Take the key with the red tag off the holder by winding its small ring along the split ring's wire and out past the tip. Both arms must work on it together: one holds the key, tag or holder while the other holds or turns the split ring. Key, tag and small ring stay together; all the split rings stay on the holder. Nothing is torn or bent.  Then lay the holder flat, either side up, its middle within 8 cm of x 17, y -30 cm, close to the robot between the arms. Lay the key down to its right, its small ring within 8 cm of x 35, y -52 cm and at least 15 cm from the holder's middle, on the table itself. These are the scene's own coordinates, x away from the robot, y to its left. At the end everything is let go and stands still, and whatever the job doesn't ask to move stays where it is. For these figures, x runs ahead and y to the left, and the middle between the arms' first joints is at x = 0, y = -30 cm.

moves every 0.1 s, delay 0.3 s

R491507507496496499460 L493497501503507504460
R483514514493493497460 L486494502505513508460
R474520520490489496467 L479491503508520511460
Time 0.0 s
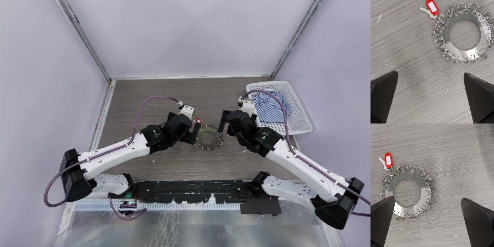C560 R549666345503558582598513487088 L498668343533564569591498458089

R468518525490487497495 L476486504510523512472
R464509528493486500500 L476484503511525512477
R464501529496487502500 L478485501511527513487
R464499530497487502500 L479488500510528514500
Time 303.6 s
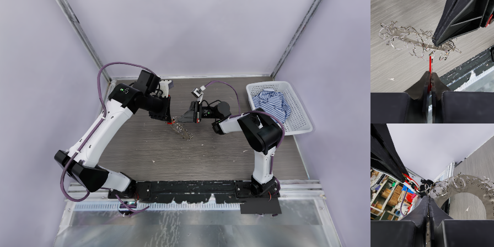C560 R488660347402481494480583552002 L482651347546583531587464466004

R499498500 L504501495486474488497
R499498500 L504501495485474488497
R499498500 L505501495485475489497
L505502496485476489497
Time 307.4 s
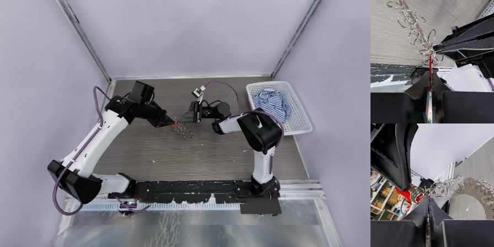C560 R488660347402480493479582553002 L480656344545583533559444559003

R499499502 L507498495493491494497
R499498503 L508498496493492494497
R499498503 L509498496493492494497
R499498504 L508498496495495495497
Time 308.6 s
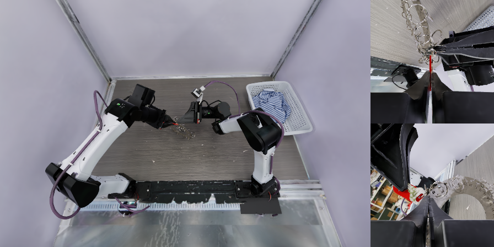C560 R488660347402481492479582553002 L480657342544584533542448575004

R499498504499502502498 L507498497499503497497
R499498504499502502498 L507498497499503497497
R499498504 L507498497499503497497
R499498504500502502498 L507498497499503497497
R499498504500502502498 L504496498503509500497
R499498504500502502498 L501495500507516502497
R499498504500502502498 L499493502510522505497
R499498504500502502498 L498492504512525506497
R499500504 L499493504509520505497
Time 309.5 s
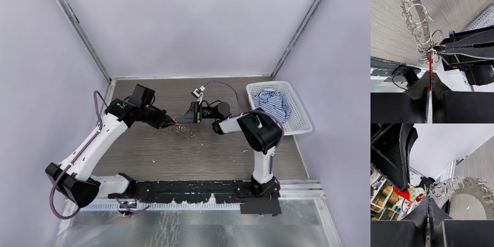C560 R488660347402481492479582553002 L480657342544583533543448574004

R500502504 L498493505509520505497
R500503503 L497492506510521505497
R500503503 L498492506508518504497
R499503501 L499491507509519505497
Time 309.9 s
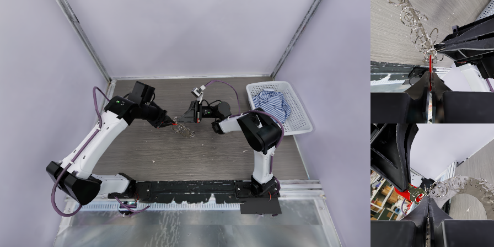C560 R488659347403479492478581554002 L480655343545583534559445559004

R500503500 L500490507510521506497
R500503499 L500491506508517504497
R500504499 L500492505505512502497
R500504497 L500494504503507499497
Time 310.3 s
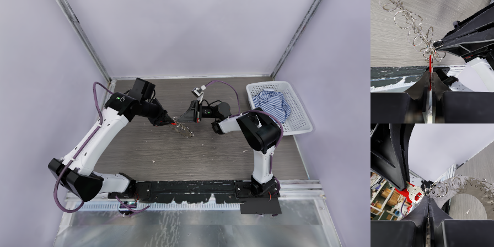C560 R488658348403478493478581554002 L480654345545583533569444546004

R500504497 L500494504501504499497
R500504498 L501494504500503498497
R500504498 L501494504
R500504498 L501494504
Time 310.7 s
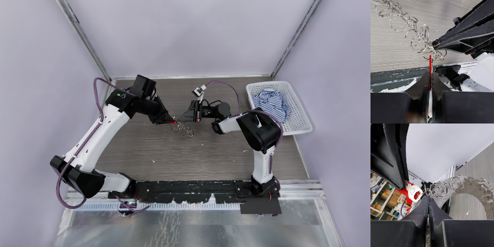C560 R488658348403478494478581554002 L480653346544583533577446533004

R500504498 L501495503
R501504498 L501495503
R500504498 L501497502
R500504498 L501497502
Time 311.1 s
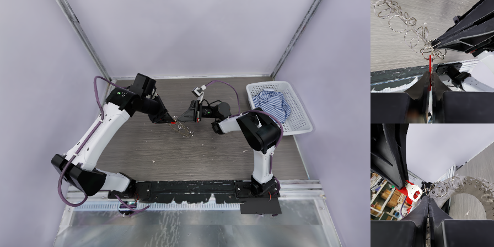C560 R488658348403478494478581554002 L480652346545584531578446532004

R500504498 L501497502
R501504498 L501497502
R501503498 L501498502
R500503498 L501498502
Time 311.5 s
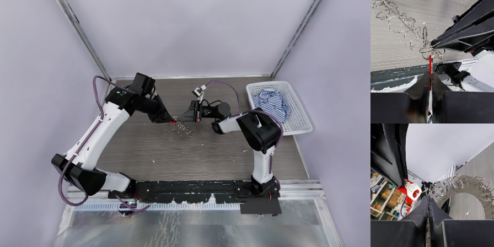C560 R488658348403478494478581554002 L480652346546583530578446532004

R500503498 L501498502
R500502498 L501498502
R501502499 L501498502
R500502499 L501498502
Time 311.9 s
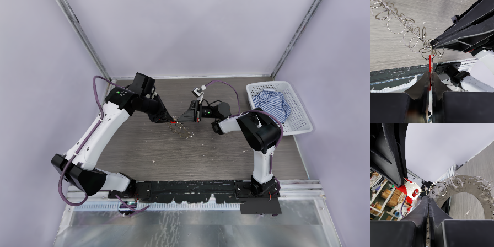C560 R488658348403478494478581554002 L480652346546583530578445532004

R500502499 L501498502
L501499502
L501499502
L501499502
R501501500507502500498 L500500501500498499497
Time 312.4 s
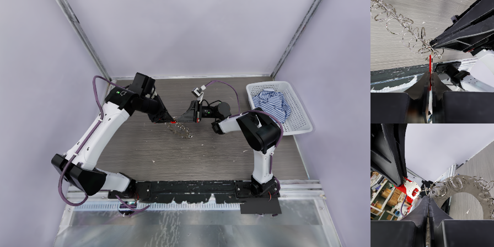C560 R488658348403478493478581554002 L480652346546583530578445532004

R501501500513504501498 L500502500499496498497
R501501499519505501498 L500503499498495498497
R501500499522506502498 L500505497497493497497
R501498499517505501498 L500507496495490496497
R501497499511504501498 L500507496494488495497
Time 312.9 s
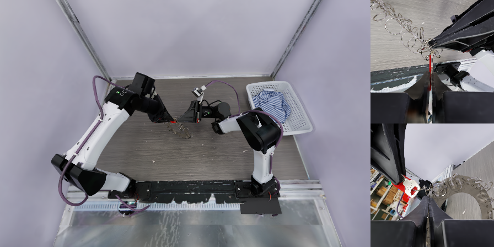C560 R487659348403478493478578559002 L480652347546583531577445532004

R501494499506502501498 L500504495493486494497
R501492498503502501498 L500503494493485494497
R501492498 L500503494492484494497
R501491499 L501504494492484494497
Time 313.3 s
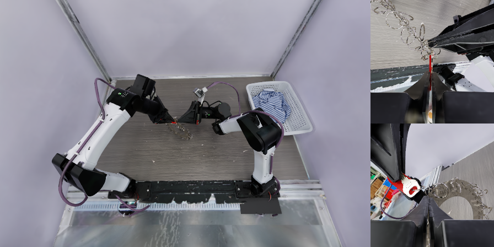C560 R488661348402479493480568571002 L481654347546583530573445540004

R501491499 L500503495494488495497
R501491500 L500503495496492497497
R501490500 L500502495498495498497
R501490500 L499502495499497499497
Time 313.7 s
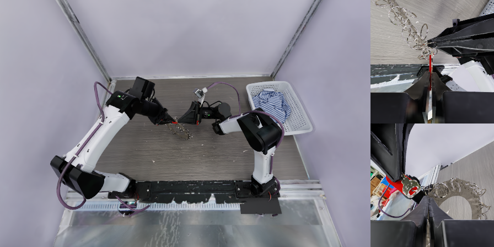C560 R488661348402479493480567572002 L481655346547583531566444551004

R501490500 L499502495
R501490500 L499502495
R501490500 L499502495
R501490500 L499502496
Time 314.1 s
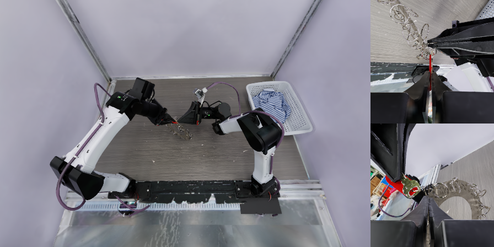C560 R488661348402480492480567572002 L481655346547583531561445557004

R501490500 L499502497
R501490500501502502498 L500502497
R501490500500502502498 L499502497
R501490500500502502498 L499502497
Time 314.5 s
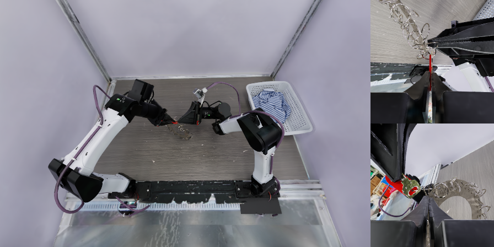C560 R488661347402480492480567572002 L480655345547582532559443557004

R500490501500502502498 L499502498
R500491501501502502498 L499502498
R500493502 L499503499
R500494502 L499504499
R499494502 L499504499
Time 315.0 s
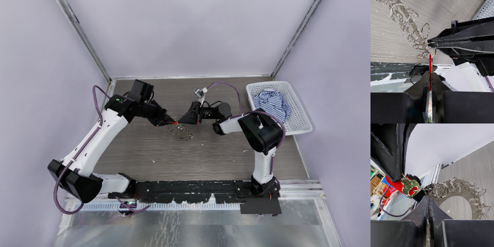C560 R488661347402480492480567571002 L481655345548582532559443557004

R499494502 L498503500
R499495503 L498503500
R499496502 L498503500
R499496502 L498503500
R499496502 L498503500
R500497502 L498503500
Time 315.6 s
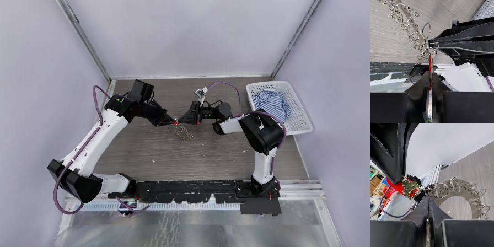C560 R488660347402480493481567571002 L481655345548582532559443557004

R500497501 L499503500
R500497501 L499503500
R500497501 L499503500
R500498501 L499502500
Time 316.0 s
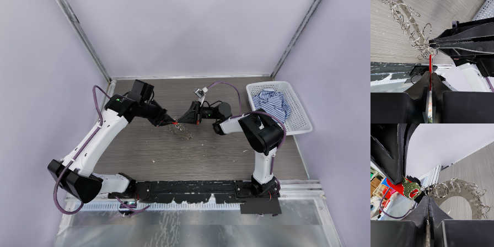C560 R488660347402479493481567571002 L481655345548582532559443557004

R500498501 L499502500
L499502500
hold
hold
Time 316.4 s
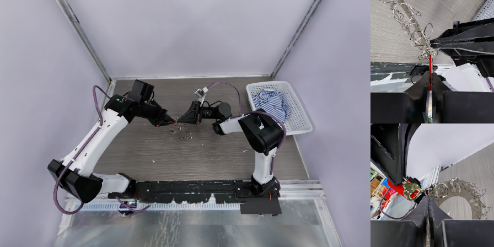C560 R488660347402479494481567572002 L481655344547582532560443557004

hold
hold
hold
hold
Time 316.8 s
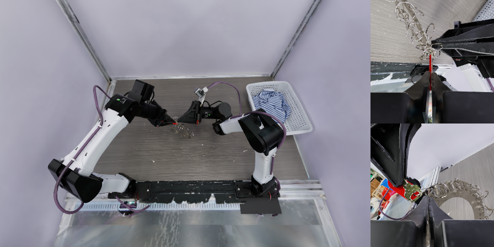C560 R488659348402479494481567572002 L481656344547582532560444557004

L500502500497496499497
L501504500495492497497
L502505500493488495497
L503507500491485494497
L503507500491484494497
L503506500491483493497
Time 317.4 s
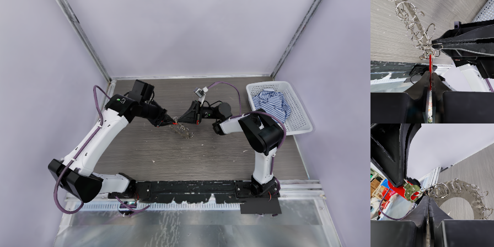C560 R488659348402479494481567572002 L481656344547582531559444558004

R501501497 L501505503493482494497
R502503493501496498498 L495507510494478497497
R502505491501495498498 L492506516499481500497
R502505490501495498498 L491505518502484502497
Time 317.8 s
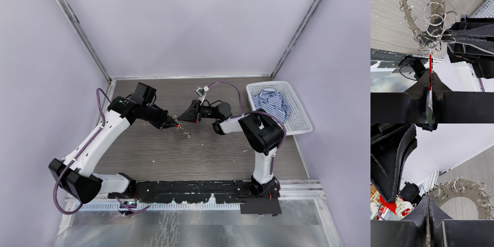C560 R487658350403477498483567572002 L484657340551582524548449571004

R502504491501496498498 L490504520505488503497
R502504493501497499498 L490505520506490504497
R501503495 L489505519507491504497
R501502496 L489505519507491504497
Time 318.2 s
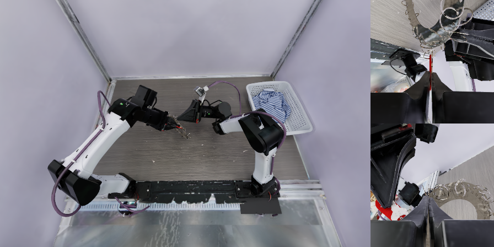C560 R487658349403477497482567572002 L485658338553582522540453579004

R501501498 L489505519507491504497
R501501499 L489504518507492505497
L491503515506494505497
L492503512504495504497
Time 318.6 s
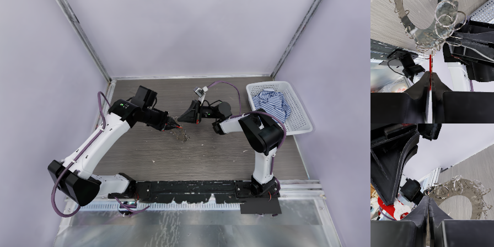C560 R488659348403478494481567572002 L485659338553582523537453580004

L494503507502497503497
L496503503
L497503502
L498502500
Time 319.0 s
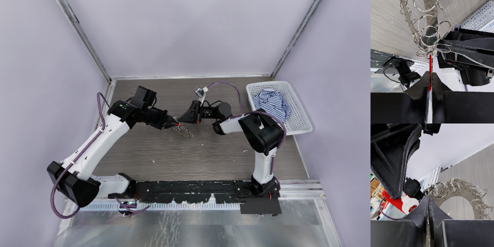C560 R488659348402479494481567572002 L483659342550582530535450579004

L499502500
L499502500
hold
hold
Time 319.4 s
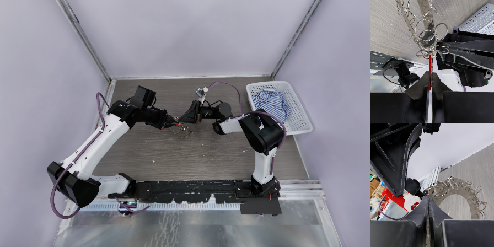C560 R488659348402479494481567572002 L483659342549582531534450579004

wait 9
L501502499498498500497
L502503499496495498497
L503503499495492497497
L503504498494490497497
L504503498494490496497
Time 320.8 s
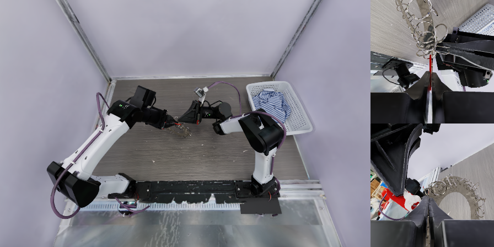C560 R488659348402479495481567572002 L483659342549582531534450579004

R500498499 L504503500494489496497
R500498499 L504502500495492497497
R500498499 L505501500497495498497
R500498498 L505500500499497499497
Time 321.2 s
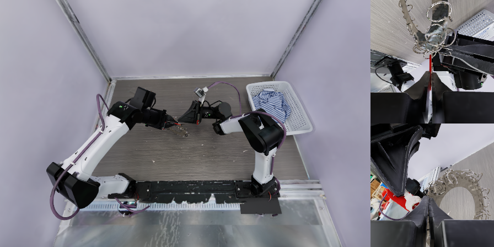C560 R488660348402479495482567571002 L482660342549582530526454585004

R500498498 L505500500
R500498498 L505500500
R500498498 L504500500
R500498498 L504500500
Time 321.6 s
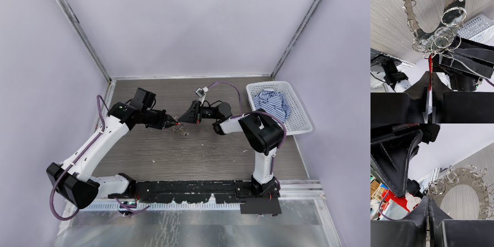C560 R488660348402479495482568571002 L482660342548582530521456588004

R500498498 L503500500
R500498498 L503498501
R500498498 L502499501
R500498498 L502499501
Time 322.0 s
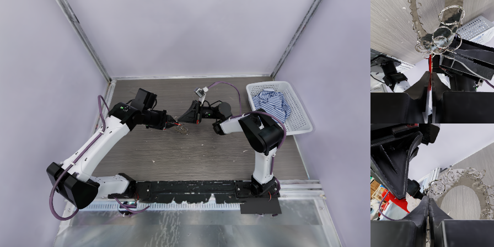C560 R488660348402479495482568571002 L483661341547583530520457588004

R500498498 L502499500
R500498498 L502499500
R500498498 L502499500
R500498498
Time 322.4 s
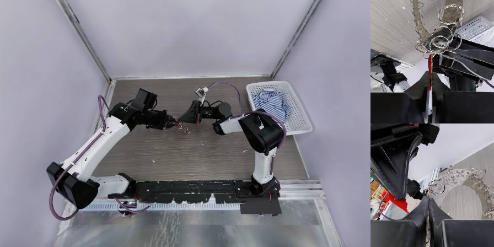C560 R488660348402479495482568571002 L483661341547583530519457588004

R500498498
R500498498
R500498498
R500498498
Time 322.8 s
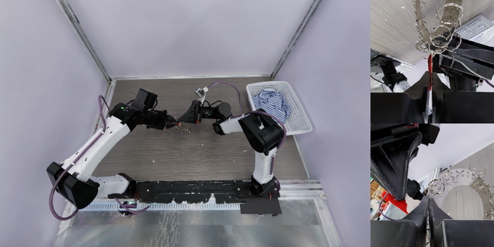C560 R488660348402479495482568571002 L483661341548582530520456588004

R500498498
R500498499
R500498499
R500498499
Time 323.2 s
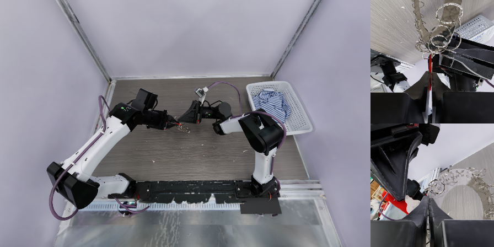C560 R488660348402479495482568571002 L483661341548582531520456588004

R500498499
R500498499
R500498499
R500498499
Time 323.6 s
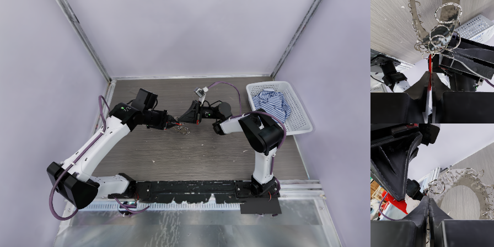C560 R488660348402479495482568571002 L483661341548582530520456588004

R500498499
R501498499 L499498498502502501497
R500498499 L499497496503505502497
R501498499 L499495494505507503497
R501498499 L499494491506509504497
R501498500 L498493489507511504497
R501497501 L497491488507511505497
R501497502 L496491488507511504497
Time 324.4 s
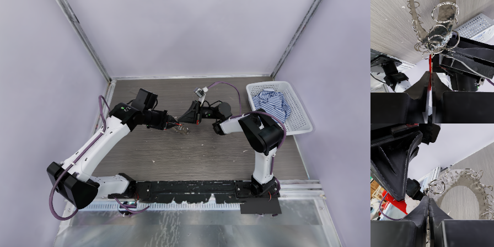C560 R488660348402479495482568571002 L484661341548582530521456587004

R501497502 L496489486507511504497
R501497503 L495488485507511504497
R501498503 L495488484506511504497
R501498503 L496489485504509504497
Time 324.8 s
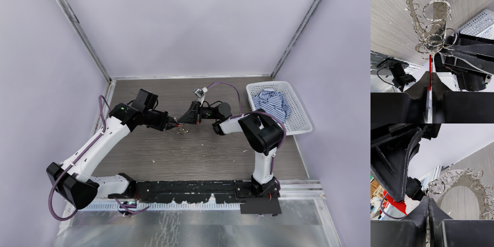C560 R488660347402479493481568571002 L484660341548582531529452583004

R501498504 L497491486502507503497
R501499504 L497492487501506502497
R501499504 L497492487500505501497
R501499504 L497492487500505501497
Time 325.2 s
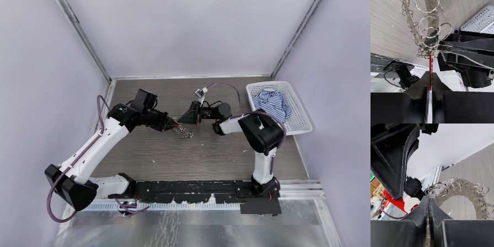C560 R488660347403479493480567572002 L483659340547582533535448578004

R501499503 L498492487500505501497
R501499503 L498493488500504500497
R501499502 L499495491500503500497
L500497496
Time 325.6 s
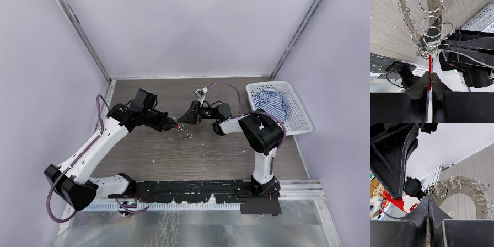C560 R488659347403479493480567572002 L483659340547582533536448577004

hold
L502499503
L501500503
L501501503
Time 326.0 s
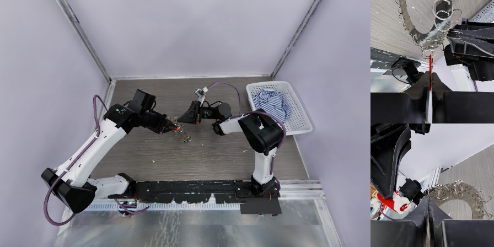C560 R487659348403478494481567572002 L482657337547583531540449576004

L501501503
L501501503
L501501503
L501501503
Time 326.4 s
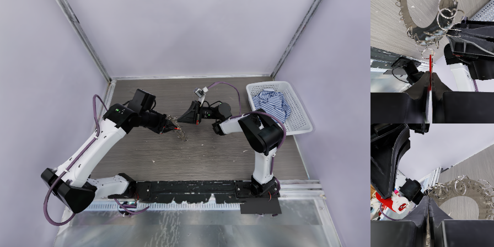C560 R487659348403478494481567572002 L482657336547583531540449576004

L501501503
L501500503
L501500502
hold
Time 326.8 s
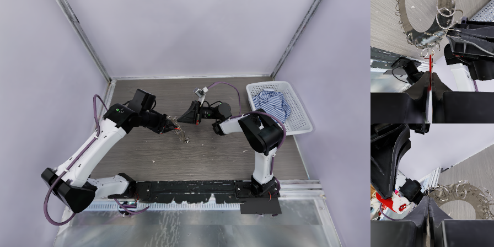C560 R487659348403478494481567572002 L482657337547583531540449576004

hold
hold
hold
hold
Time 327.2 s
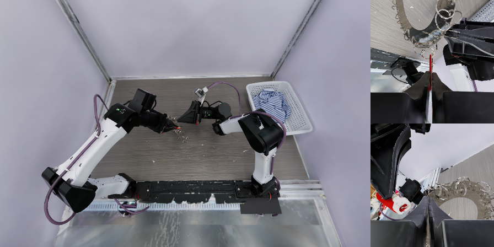C560 R487659348403478494481567572002 L482657337548582531540448576004

hold
hold
hold
hold
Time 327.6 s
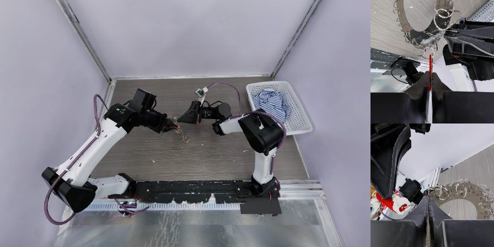C560 R487659348403478494481567572002 L483657337548582531540448576004

hold
hold
hold
hold
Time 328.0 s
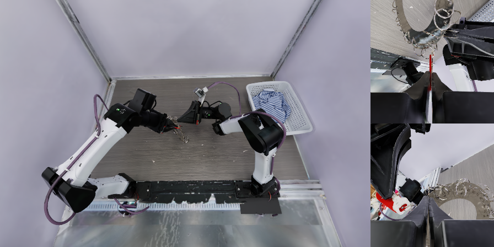C560 R487659347403478494481567572002 L483657337548582531540448576004

hold
hold
hold
hold
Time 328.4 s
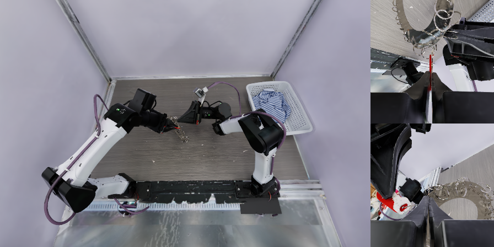C560 R487659347403478494481567572002 L483657337548582531540448576004

hold
hold
hold
hold
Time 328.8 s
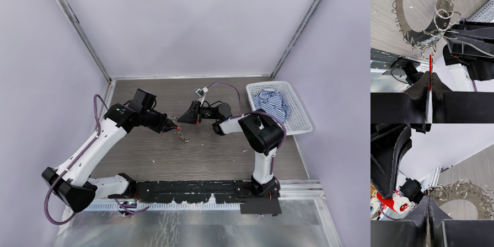C560 R487659347403478494481567572002 L483657337548582531540448576004

hold
hold
hold
hold
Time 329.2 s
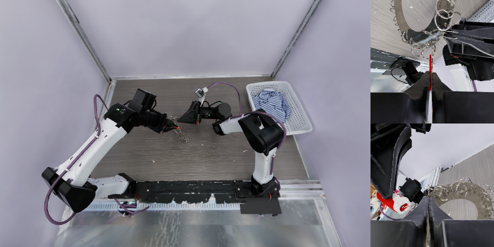C560 R487659347403478494481567572002 L483657337548582531540448576004

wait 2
L490493499502504502497
L482485498505509503497
L474480499507513505497
L471476499509516506497
R500501497503502497498 L475482497508516506497
R500501493507504495498 L481490495505516506497
R500502490509506493498 L485495495504515506497
R498507492507508490498 L487494497503514505497
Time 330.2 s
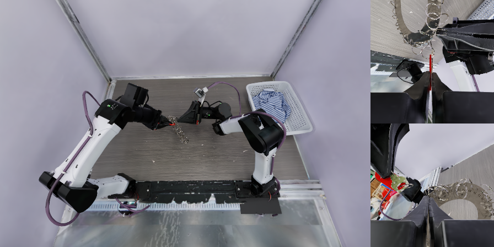C560 R488659347403478494481566572002 L476650339547581534547444569004

R494519495501509486498 L487493499504513504497
R491532497495510482498 L487492501505512503497
R490539499492510480498 L488493501505512503497
R491542499491511479498 L489494501505512503497
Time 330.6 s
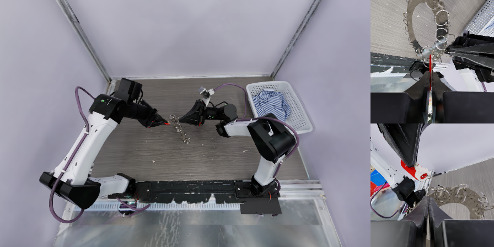C560 R490651342403475493482546587002 L472648340546583533557445561004

R493544495494512477498 L488494506506515505497
R494546490497514476498 L486494510508517506497
R496549485500515474498 L485495515509519507497
R497551484501515473498 L486498516510520507497
